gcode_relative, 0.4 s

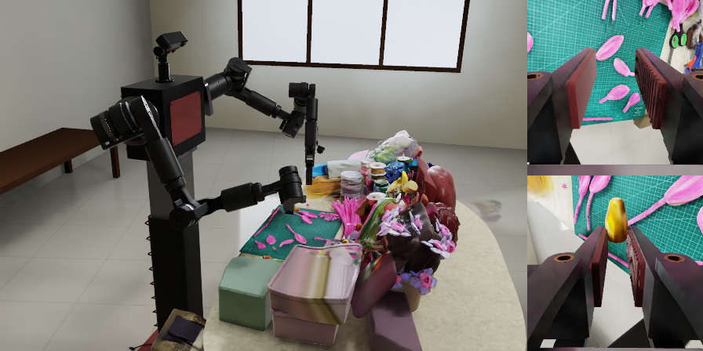R 442 -27 131, -19 72 -66, 10 -66 -75, 14. L 474 100 203, 12 -50 -86, 18 -84 52, 31. Camera 939 -1677 888, -32 88 -34, 94 34 0

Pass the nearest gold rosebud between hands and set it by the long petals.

T1 G91 G1 X2.3 Y-3.3 Z3.8 A1.5 B-1.7 C0.5 S12.0
T2 G91 G1 X0.0 Y0.0 Z0.0 A0.0 B0.0 C0.0 S32.0
